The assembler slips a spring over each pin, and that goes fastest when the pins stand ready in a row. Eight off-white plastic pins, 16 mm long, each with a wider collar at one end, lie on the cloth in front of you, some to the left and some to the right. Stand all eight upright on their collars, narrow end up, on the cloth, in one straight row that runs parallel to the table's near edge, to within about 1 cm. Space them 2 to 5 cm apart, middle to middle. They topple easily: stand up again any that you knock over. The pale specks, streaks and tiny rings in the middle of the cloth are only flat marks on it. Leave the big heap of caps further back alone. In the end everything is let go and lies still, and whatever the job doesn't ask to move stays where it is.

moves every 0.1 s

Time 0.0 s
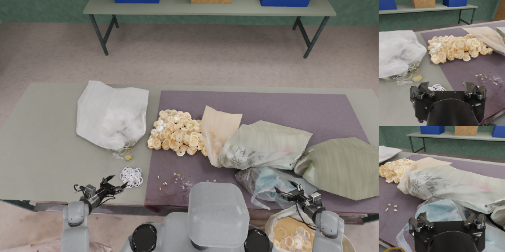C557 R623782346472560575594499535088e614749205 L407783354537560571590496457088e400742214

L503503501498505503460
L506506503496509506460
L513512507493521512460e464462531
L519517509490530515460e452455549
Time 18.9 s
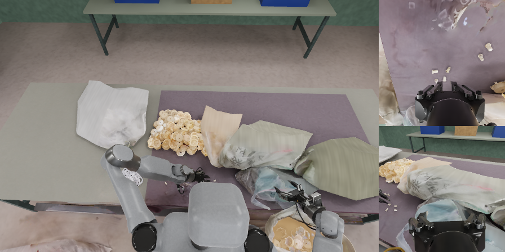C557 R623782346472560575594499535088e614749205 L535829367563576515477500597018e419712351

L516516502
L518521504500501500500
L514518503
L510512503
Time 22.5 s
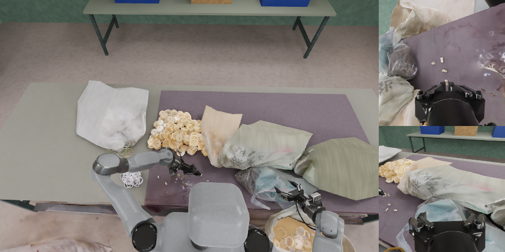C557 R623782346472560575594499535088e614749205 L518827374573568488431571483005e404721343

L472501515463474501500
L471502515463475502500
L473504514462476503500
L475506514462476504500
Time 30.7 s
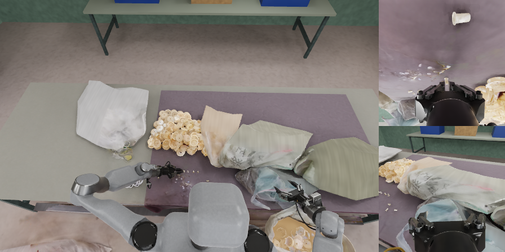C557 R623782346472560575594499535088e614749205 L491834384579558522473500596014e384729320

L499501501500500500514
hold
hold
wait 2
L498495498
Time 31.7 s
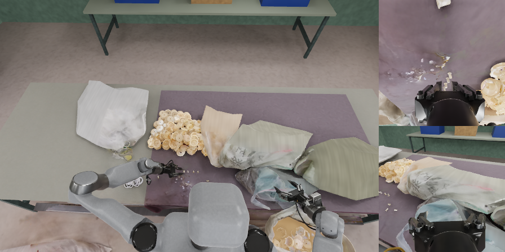C557 R623782346472560575594499535088e614749205 L493829380570571512495489599022e387722323

L540480486510535522495
L544485486508537520500
L547488487507537518500
L545494488504538516500e574470556
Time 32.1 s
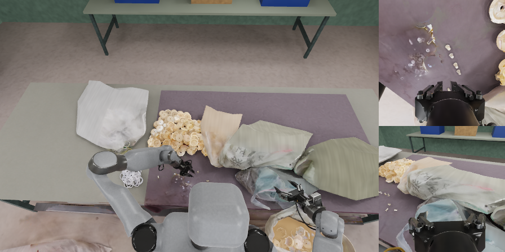C557 R623782346472560575594499535088e614749205 L510825371548587488549485586018e408710343

L547495488502539513500e582476550
L543500492499540510500
L541503491496541509500
L537510494495534506500
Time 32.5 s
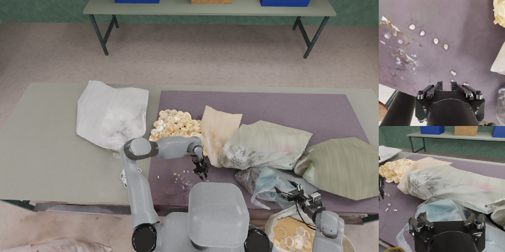C557 R623782346472560575594499535088e614749205 L524825364523591466587496549018e438706358

L535515494495529502500
L521516496497515501500
L512512499500503500500e505526505
L502506501e492518502
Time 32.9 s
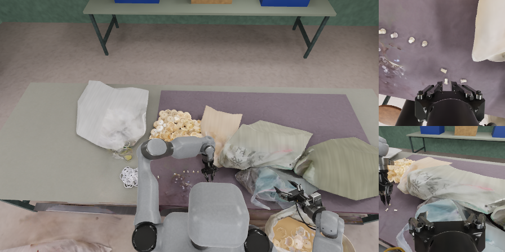C557 R623782346472560575594499535088e614749205 L533830362511590459597500526018e454715362

L504501498
L502499500
hold
hold
L501502498500502500500
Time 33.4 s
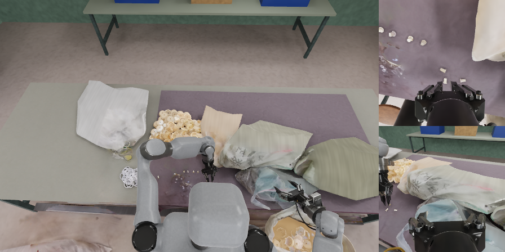C557 R623782346472560575594499535088e614749205 L533830362511590458597500526018e453717363

L501505496500504500500
L502510493499504500500
L501514493500503500500e500518502
L500513494e497518501
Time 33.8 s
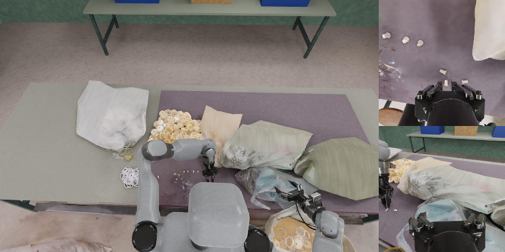C557 R623782346472560575594499535088e614749205 L534835360509590458598500521018e454721363

L502508493
L502504496499500500488
L501502499500500500488
L500501499500500500492
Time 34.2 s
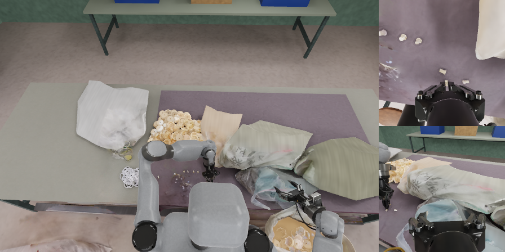C557 R623782346472560575594499535088e614749205 L534836358509590458598500521006e454723363

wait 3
L500500500500500500506
L498494502500498500500
L496487503500496501500
L492483505498478506500
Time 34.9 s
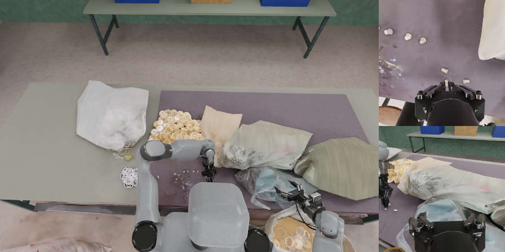C557 R623782346472560575594499535088e614749205 L533833359511590458595502530006e451721363

L490484505496462511500
L487488506494456512500
L488491504492455511500
L486493504491455510500
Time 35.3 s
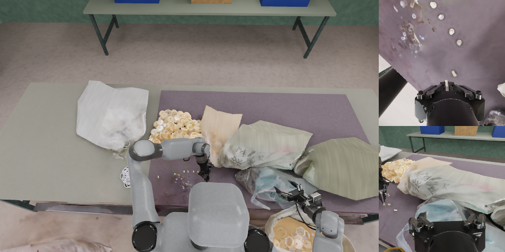C557 R623782346472560575594499535088e614749205 L528829362522589461556521580006e439718360

L486494504490455509500
L487493503488456508500
L487494503486456507500e468498486
L486494504485456507500e473492486
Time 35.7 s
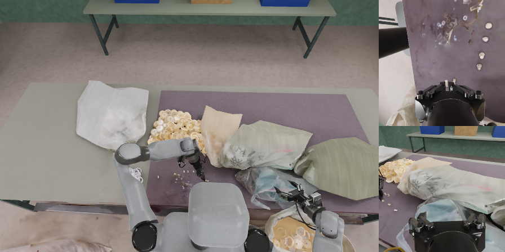C557 R623782346472560575594499535088e614749205 L524826365536586464493541591006e425718356

L480496506484457508500
L480497506482458507500
L478498507480457507500e495468490
L476499508478458507500e495473490
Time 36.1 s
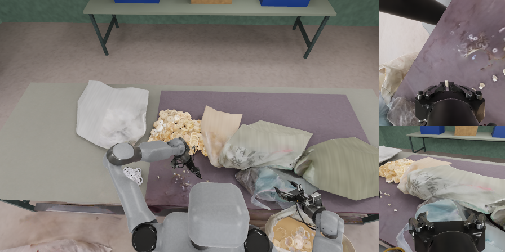C557 R623782346472560575594499535088e614749205 L519824367548581467445557561006e420710352

L475500508477458507500
L476501509476459506500
L478501508475460505500
L477502509473462504500e502486496
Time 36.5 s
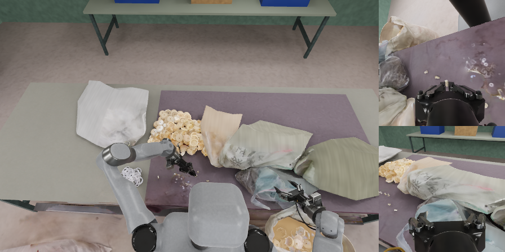C557 R623782346472560575594499535088e614749205 L510823371562574472422561487006e417703348

L476503509472463503500
L476504510470463503500
L476504508469464503500
L476505509468466502500e485513495
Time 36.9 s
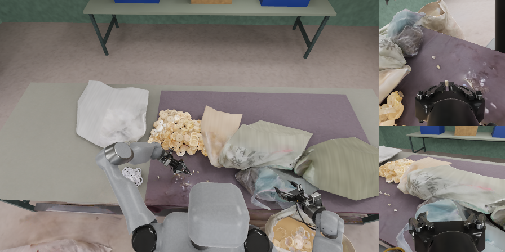C557 R623782346472560575594499535088e614749205 L502824374572565476443536426006e417702347

L477506509466467501500e475522491
L475506512467469495500
L471508514469471490500
L464517517483481486500e463559482
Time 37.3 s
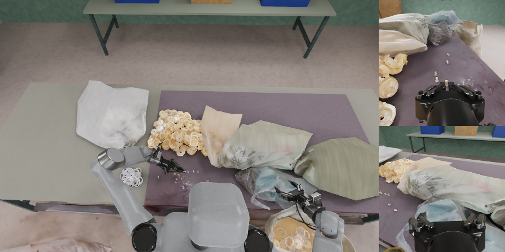C557 R623782346472560575594499535088e614749205 L492825378585549482480499402006e408714344

L464522516497491483500e466570479
L474520515502495488500
L484520511501497496500
L494512507
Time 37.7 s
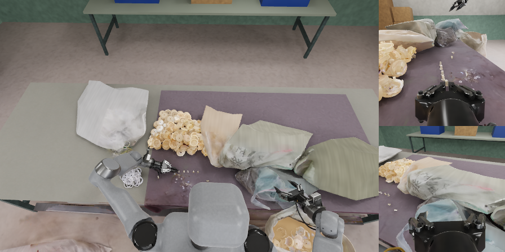C557 R623782346472560575594499535088e614749205 L483833382592537486485500401006e400732340

L498509504e493517492
L500504503500500500518e491514489
L500500503500499500518
L500499502500499500513
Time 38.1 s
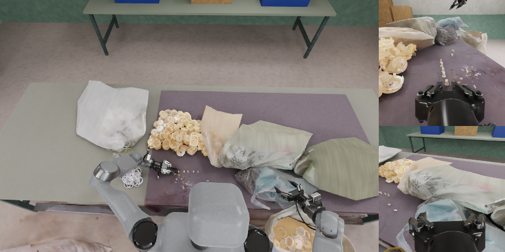C557 R623782346472560575594499535088e614749205 L483835383592537486485500401021e398736338

hold
L501500502
L501500502
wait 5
L498495500
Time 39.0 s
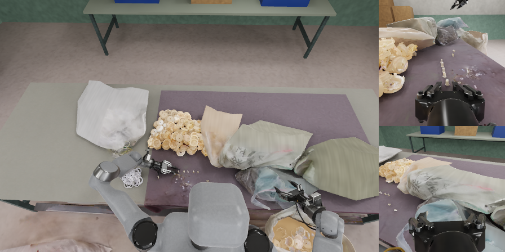C557 R623782346472560575594499535088e614749205 L483834383592537487486500401022e398735338

L495491500
L513485493501501506500
L534482486502502512500e489469488
L555479478502504512495e494471493
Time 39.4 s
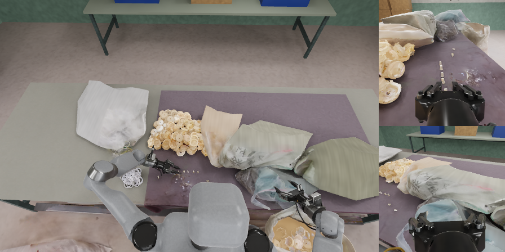C557 R623782346472560575594499535088e614749205 L490831381586549488486500401022e396728336

L563481478502503510495
L567489475502503510500
L566494474502504511500
L558502475501504510500
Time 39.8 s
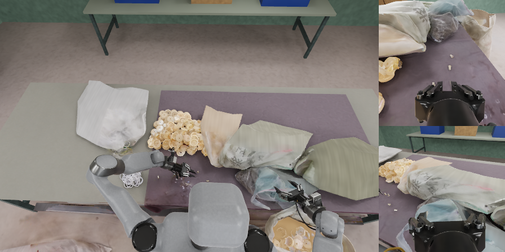C557 R623782346472560575594499535088e614749205 L514829372577563488484500401018e402720341

L551506480501504508500
L531509486500502504500e517506515
L516508492e507510507
L503506497
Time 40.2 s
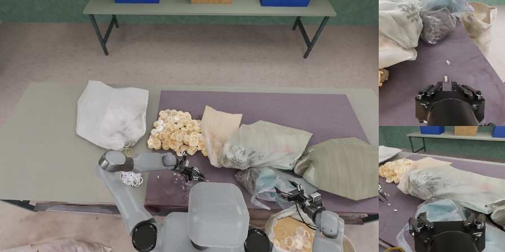C557 R623782346472560575594499535088e614749205 L525832368574566487482500402018e409721347

L501502499
hold
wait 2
L502502500
L505503500
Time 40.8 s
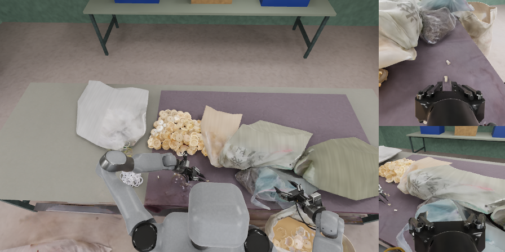C557 R623782346472560575594499535088e614749205 L526832367573567487482500402018e410722347

L508507499
L510510499
L509510498
L507507499
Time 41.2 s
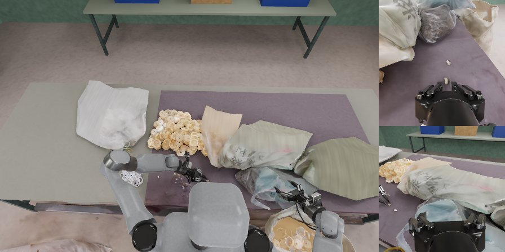C557 R623782346472560575594499535088e614749205 L529835367573567487482500402018e412724350

L503504500500500500488
L501502500500500500488
L499501500500500500492
hold
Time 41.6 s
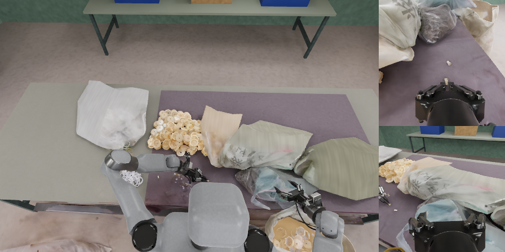C557 R623782346472560575594499535088e614749205 L530836367574566487482500402005e413724350

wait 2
L497494500500500501506
L494488501
L483480504518508503500
L473477506534516506500
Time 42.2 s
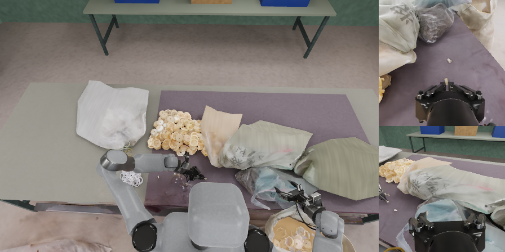C557 R623782346472560575594499535088e614749205 L524832370570571494474518405005e409718347

L470477504539520509500
L469482503539521511500
L465487504539522514500e482475475
L462490504537522515500e483479474
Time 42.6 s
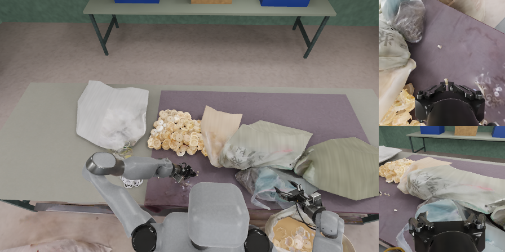C557 R623782346472560575594499535088e614749205 L510825375560578518442558443005e402706338

L461493505536522517500
L458497506535522520500
L459500505533522522500
L458503505532521524500
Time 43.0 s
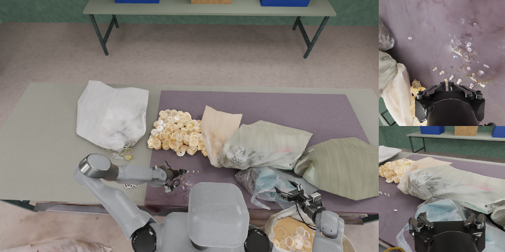C557 R623782346472560575594499535088e614749205 L494824380548576543416554499005e402697333

L461508504531521527500
L463512502530520529500e526494522
L466517501525518527500e527507528
L467522500521515525500
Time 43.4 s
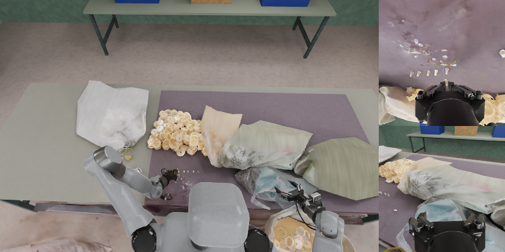C557 R623782346472560575594499535088e614749205 L479827385536568564409511540005e411696340

L476522500511508515500
L485521498502502505500e487523501
L492513501e475520490
L496508502
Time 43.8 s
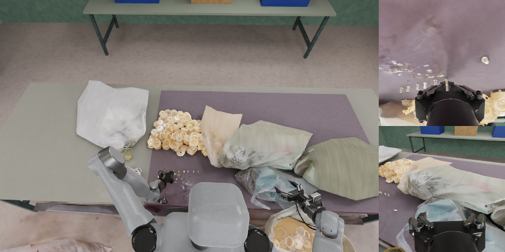C557 R623782346472560575594499535088e614749205 L474834384533567567410500545005e410703343

L500503501500500500518
L500501501500500500518e481511487
L501500501500500500514e481510487
L500499502
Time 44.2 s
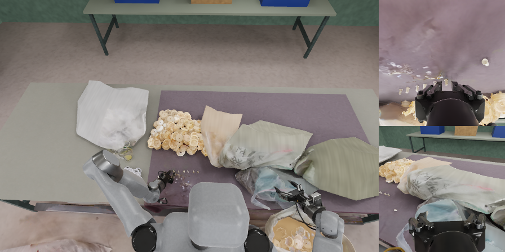C557 R623782346472560575594499535088e614749205 L474835385533567567411500545022e405706340

hold
hold
hold
hold
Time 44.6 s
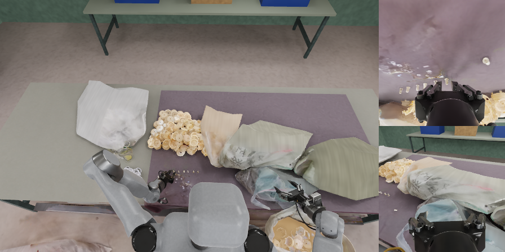C557 R623782346472560575594499535088e614749205 L474835385533567567411500545022e405706341

hold
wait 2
L498496497
L496491494
L486484488486494498500e471476457
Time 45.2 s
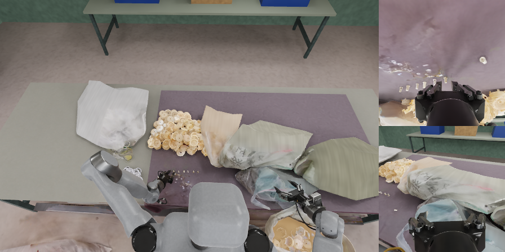C557 R623782346472560575594499535088e614749205 L471834382531570564410501543022e403702337

L478479485472487496500e466460438
L476467495469481495495
L473468499466479497495
L468472504466477501500
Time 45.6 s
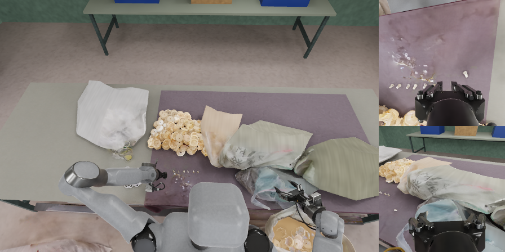C557 R623782346472560575594499535088e614749205 L460827374519595526402517510019e397688321

L466476508467476505500
L469488507470477509500
L472497507472478511500e544495544
L483506504484488507500e523506530
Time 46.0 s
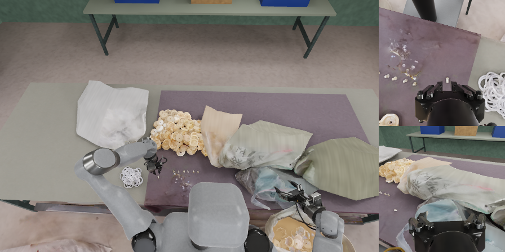C557 R623782346472560575594499535088e614749205 L449823374505599488403501474018e411681331

L492511507497497502500
L498508500
L500503500
L500500502
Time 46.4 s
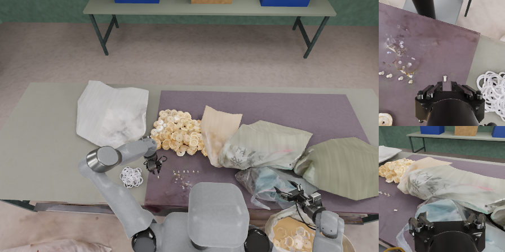C557 R623782346472560575594499535088e614749205 L447825375504599486404500473018e412683334

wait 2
L501507501
L501513501500502500500
L501522498
L502526499500502500500
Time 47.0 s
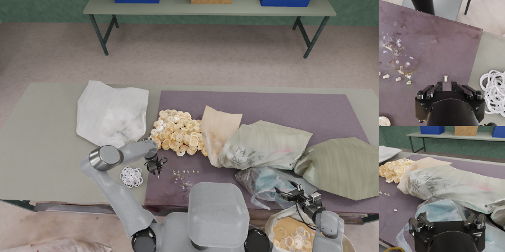C557 R623782346472560575594499535088e614749205 L448831375504599486403500475018e413686336

L501522497
L501515498
L501507500500501500488
L500502500500501500488e496505500
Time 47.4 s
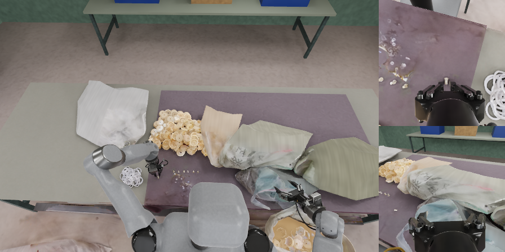C557 R623782346472560575594499535088e614749205 L448836374504599486403500476014e413690339

L500501500500500500492e496503499
hold
hold
hold
L500499500500500500507
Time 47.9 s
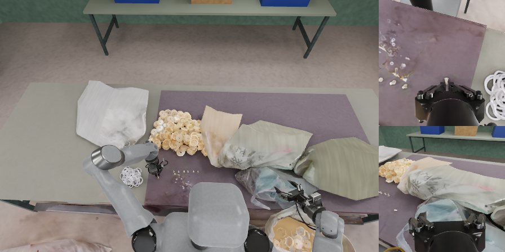C557 R623782346472560575594499535088e614749205 L448836374504599486403500476005e412690339

L500498500500496500500
L500496500500493501500
L498497499501478501500
L498498498501464501500
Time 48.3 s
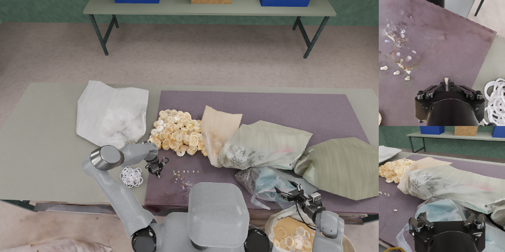C557 R623782346472560575594499535088e614749205 L449835375506599489412500453005e411690337

L496500496500457500500
L498501496499454500500e476509483
L498503496498464499500e477512485
L502504496499475498500
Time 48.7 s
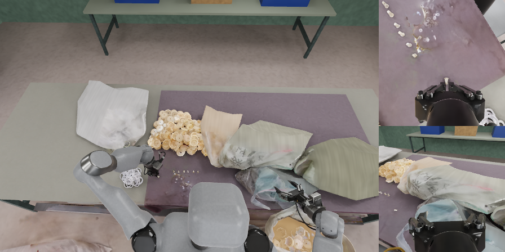C557 R623782346472560575594499535088e614749205 L447836375512599493451500413005e404692332

L501503498500487499514
L502501498500497499513
L502500499500500500510
hold
